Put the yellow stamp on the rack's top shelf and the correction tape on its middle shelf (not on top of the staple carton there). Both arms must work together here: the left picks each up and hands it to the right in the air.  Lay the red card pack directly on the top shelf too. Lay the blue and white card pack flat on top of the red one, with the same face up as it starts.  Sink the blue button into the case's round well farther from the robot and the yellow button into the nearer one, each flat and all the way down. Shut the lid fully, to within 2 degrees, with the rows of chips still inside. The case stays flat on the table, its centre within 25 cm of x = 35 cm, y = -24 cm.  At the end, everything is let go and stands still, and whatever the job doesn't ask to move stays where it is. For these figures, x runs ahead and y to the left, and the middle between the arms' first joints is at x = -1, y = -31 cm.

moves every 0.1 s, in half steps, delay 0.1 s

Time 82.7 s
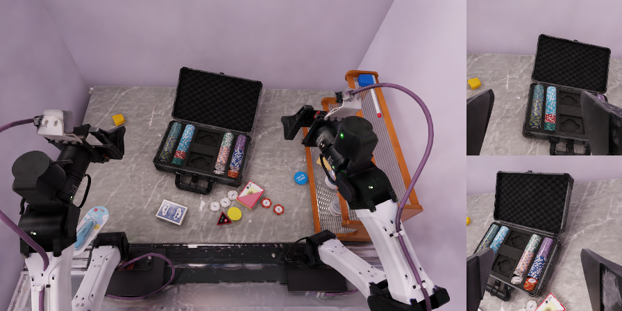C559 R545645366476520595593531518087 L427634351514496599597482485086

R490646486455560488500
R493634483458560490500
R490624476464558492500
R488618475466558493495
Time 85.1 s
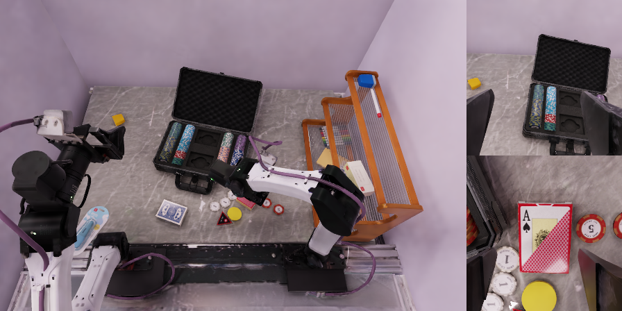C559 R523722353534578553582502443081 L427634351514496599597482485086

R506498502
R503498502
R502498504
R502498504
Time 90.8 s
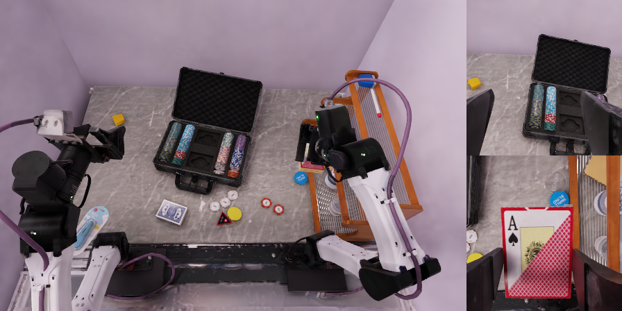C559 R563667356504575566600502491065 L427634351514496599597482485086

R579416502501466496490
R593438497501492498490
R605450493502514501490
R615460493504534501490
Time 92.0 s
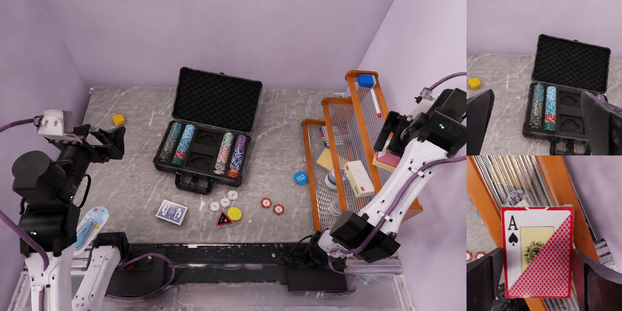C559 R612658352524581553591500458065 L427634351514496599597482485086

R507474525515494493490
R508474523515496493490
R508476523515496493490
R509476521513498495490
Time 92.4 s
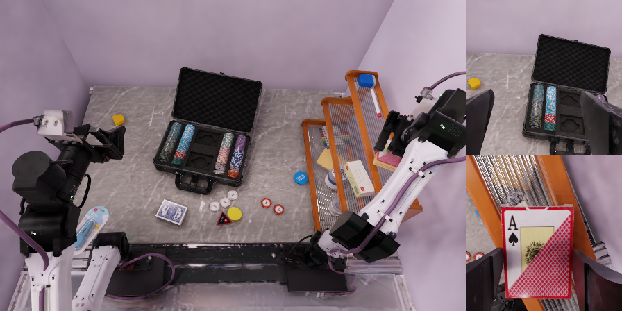C559 R612658352524580555591501460065 L427634351514496599597482485086

R507480517511498495490
R505484511508500496490
R502488504
R500494500
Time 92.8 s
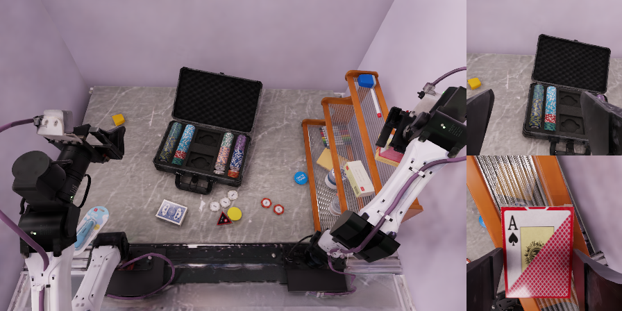C559 R613656355525577559592501461065 L427634351514496599597482485086

R498496496
R498498496
R498498496
R499498494
R498498496
R498498496
R498498496
R499500494
R499500494
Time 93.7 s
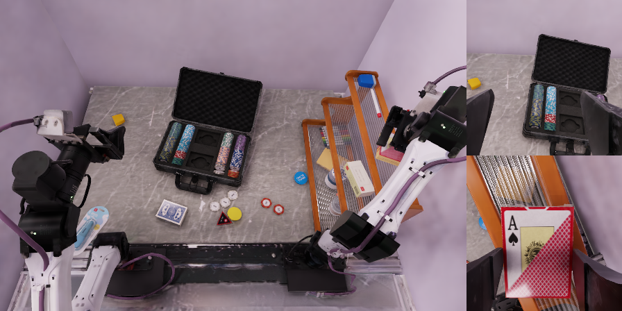C559 R613655355525576560592500461065 L427634351514496599597482485086

hold
hold
R500504500
R500504500
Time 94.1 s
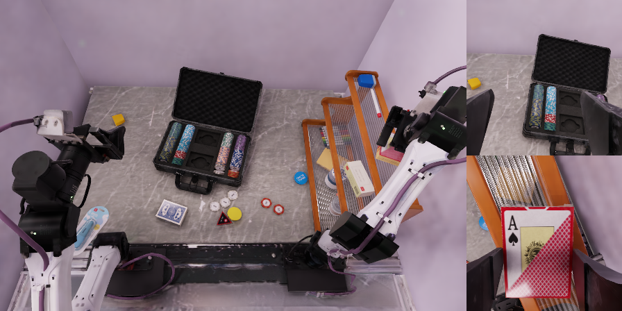C559 R613654355525576560592500461065 L427634351514496599597482485086

R500514497
R499520494
R499526494
R498526496
R505522503
R509522509
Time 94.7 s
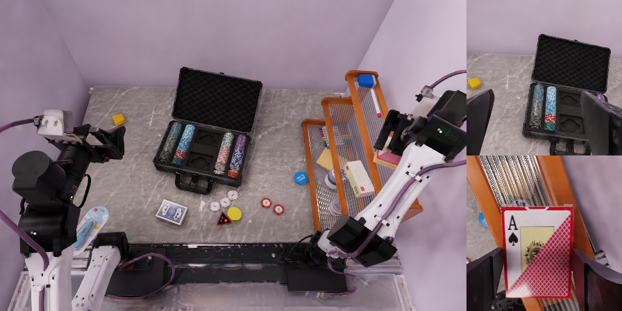C559 R611657353525577559592500461065 L427634351514496599597482485086

R512526511
R512524511
R509518509
R510510507
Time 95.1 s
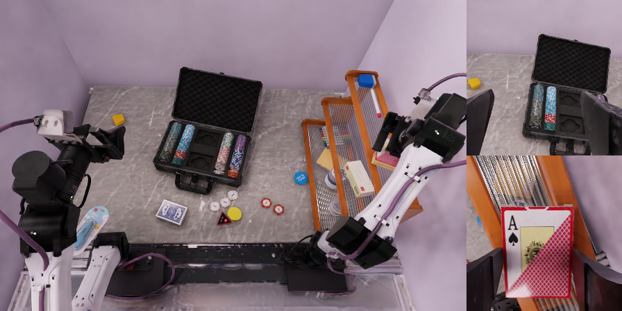C559 R612659354525577559592501461065 L427634351514496599597482485086

R508508506500502500516
R507508505500502500516
R505510503500502500514
R504512501
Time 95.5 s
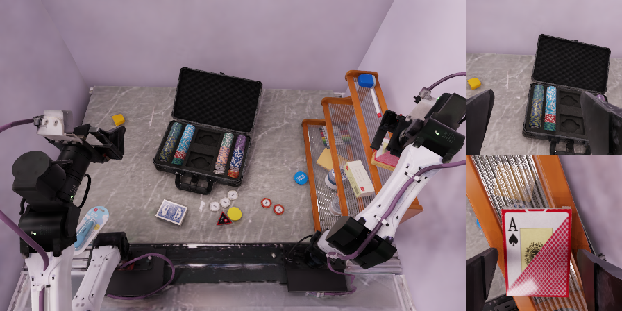C559 R613659355525576560592500461079 L427634351514496599597482485086

R501512498
R500510497
R500506497
R500506497
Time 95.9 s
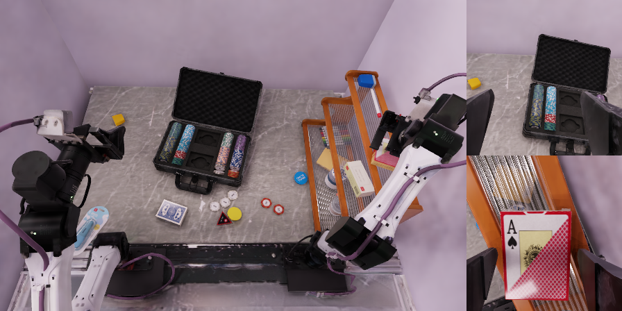C559 R613660355526576560592500461080 L427634351514496599597482485086

R501504498
R501504498
R501504498
hold
hold
hold
R498504499
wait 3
R502488501
R502472504
R502454504500498500506
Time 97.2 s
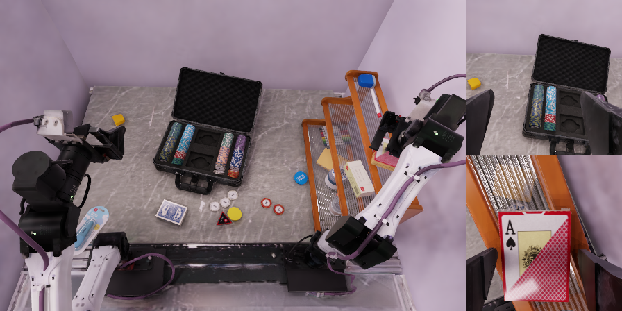C559 R613660355525577559592501460080 L427634351514496599597482485086

R502440501502498497506
R491424491513498492505
R486412482522500486500
R466424483524492487500
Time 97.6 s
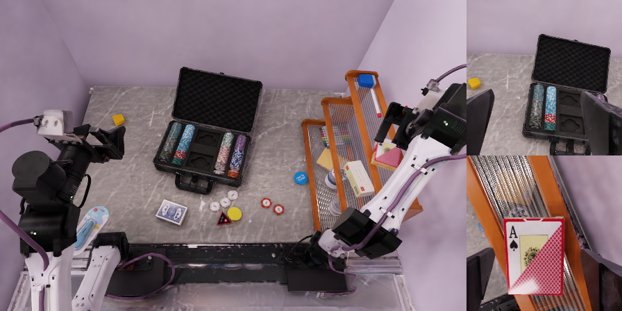C559 R615653356526576560592500460086 L427634351514496599597482485086

R446434489525484488500
R400460496519464494500
R366480503514446498500
R338502508507434500500
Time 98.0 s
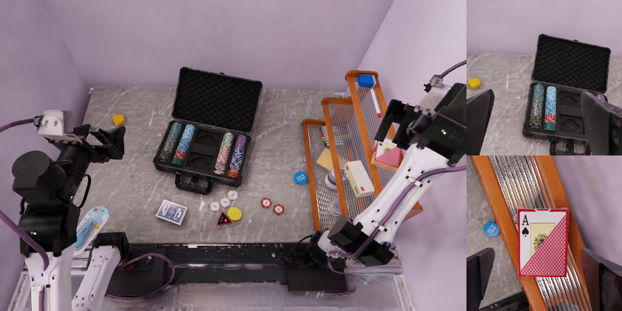C559 R608646354526569568594499465086 L427634351514496599597482485086

R334512505503430502500
R341520500502434501500
R347524497502440501500
R357534492502448501500
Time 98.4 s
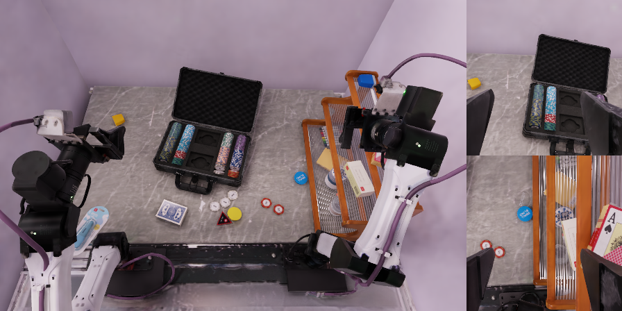C559 R582649355500569572600500501086 L427634351514496599597482485086

R367536491506458499500
R375540493508468499500
R380542493508472499500
R381546499510478500500
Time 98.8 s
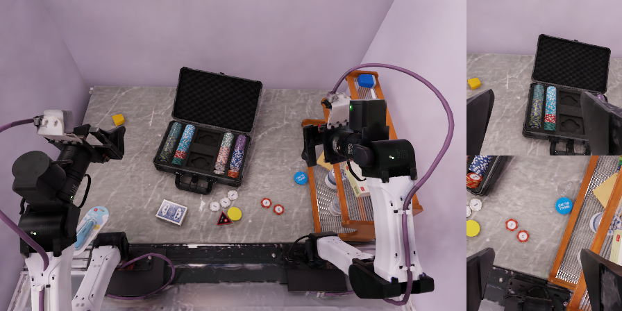C559 R559659351478573565595500531086 L427634351514496599597482485086

R380548503507480500500
R375552507507480500500
R371550509509480501500
R368550507509480504500
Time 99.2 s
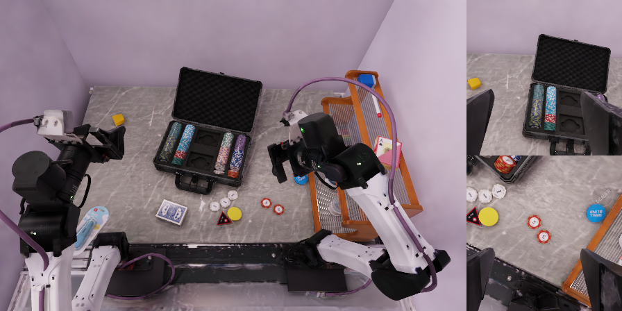C559 R540670347469576558587498549086 L427634351514496599597482485086

R366548503508478506500
R362546501509476509500
R359542498510474510500
R356542496509472511500
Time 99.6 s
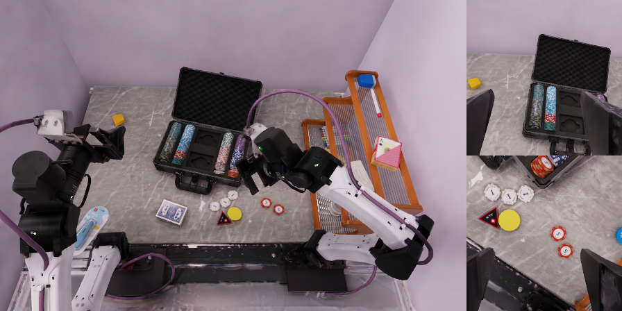C559 R518683344462578550577497564086 L427634351514496599597482485086

R353544494507470510500
R345536494508468513500
R338528493508466516500
R337528488506462516500
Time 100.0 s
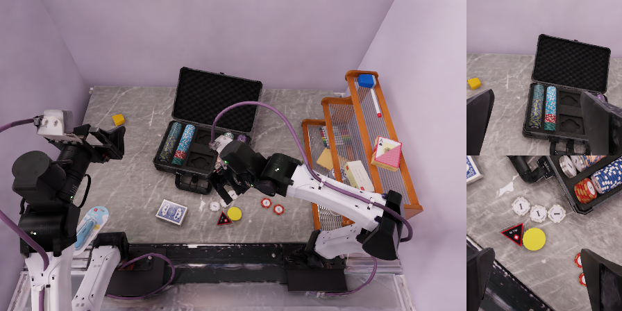C559 R501693343457579544568496573086 L427634351514496599597482485086

R334526485506460516500
R329520482505458518500
R326518480506456519500
R328520476505454518500
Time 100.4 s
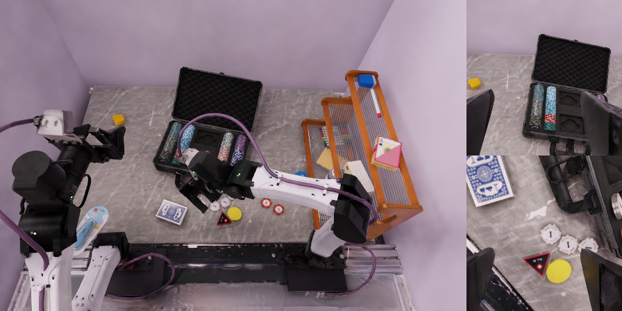C559 R481705340452581534555498583086 L427634351514496599597482485086

R334522475503454517500
R357528477503458517500
R379532478504464515500
R419540482504474515500
